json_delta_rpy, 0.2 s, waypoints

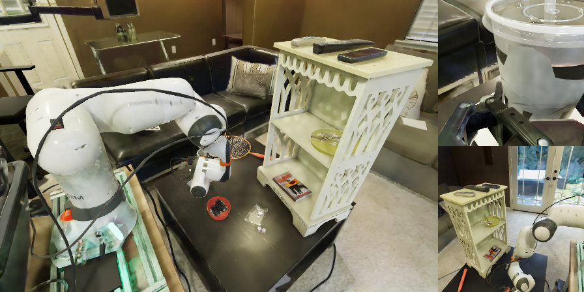R 503 391 80, 51 80 -32, 84 -54 0, 71. Camera 83 -487 912, 41 70 -59, 86 -52 -2

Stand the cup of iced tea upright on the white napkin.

{"arm": {"position": {"x": 1.4, "y": 2.2, "z": -5.9}, "rotation": {"roll": 0.8, "pitch": 0.2, "yaw": 0.2}, "grip": 0.36}}
